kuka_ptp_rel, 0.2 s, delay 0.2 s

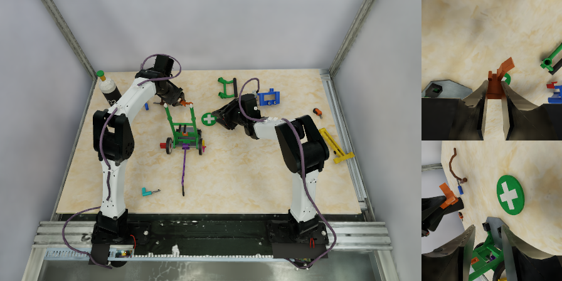R joints 24 115 63 20 -15 72, 453 -35 71, 65 56 -51, -30 -43 -85, 34. L joints -17 129 116 -49 0 -66, 514 117 97, 45 -14 -88, 65 -63 43, 17. Camera -158 -46 946, 49 4 -87, 1 -100 -4

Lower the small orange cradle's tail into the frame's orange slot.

R: PTP_REL {A1 0.22, A2 4.55, A3 2.63, A4 7.06, A5 -1.90, A6 -2.18}
R: GRIP(34.3)
L: PTP_REL {A1 0.01, A2 0.03, A3 0.06, A4 -0.07, A5 0.07, A6 0.13}
L: GRIP(2.6)
